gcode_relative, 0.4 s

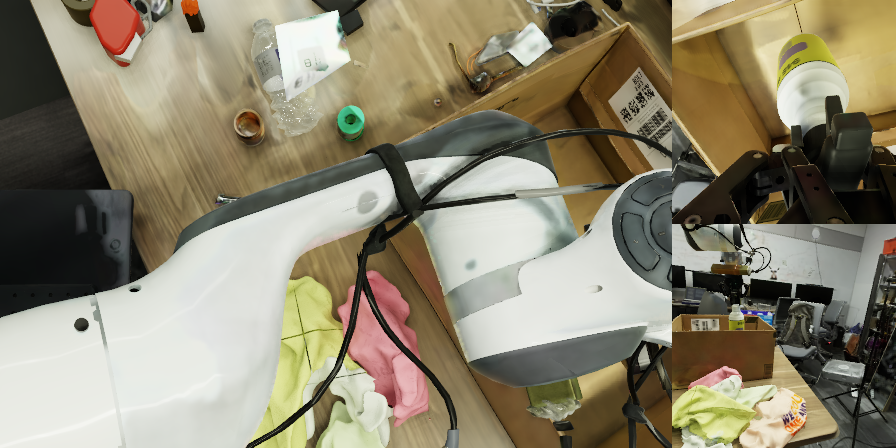R 765 100 376, 25 1 -97, -19 98 -3, 31. Camera 494 0 1089, 0 25 -97, 100 -1 0

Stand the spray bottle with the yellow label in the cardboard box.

G91 G1 X28.3 Y-55.1 Z-82.9 A-0.5 B-0.2 C1.7 S0.0
